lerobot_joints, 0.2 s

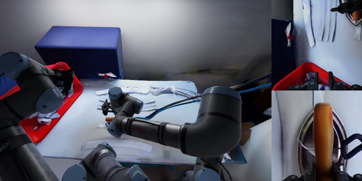R joints -26 -109 -103 -58 90 -28, 367 145 101, -1 -1 -100, 100 3 -1, 28. L joints -43 -54 -108 -87 70 133, 374 382 438, 47 0 -88, -88 0 -47, 20. Camera -47 31 953, 62 1 -78, 3 -100 1
{"right_j1.pos": -26.0, "right_j2.pos": -109.2, "right_j3.pos": -103.0, "right_j4.pos": -58.5, "right_j5.pos": 90.1, "right_j6.pos": -28.0, "right_grip.pos": 32, "left_j1.pos": -42.6, "left_j2.pos": -54.1, "left_j3.pos": -108.4, "left_j4.pos": -87.5, "left_j5.pos": 69.6, "left_j6.pos": 133.3, "left_grip.pos": 23}

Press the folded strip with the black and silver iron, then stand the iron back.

{"right_j1.pos": -25.9, "right_j2.pos": -109.4, "right_j3.pos": -102.9, "right_j4.pos": -57.9, "right_j5.pos": 90.2, "right_j6.pos": -27.9, "right_grip.pos": 0, "left_j1.pos": -42.6, "left_j2.pos": -54.1, "left_j3.pos": -108.4, "left_j4.pos": -87.5, "left_j5.pos": 69.6, "left_j6.pos": 133.3, "left_grip.pos": 23}
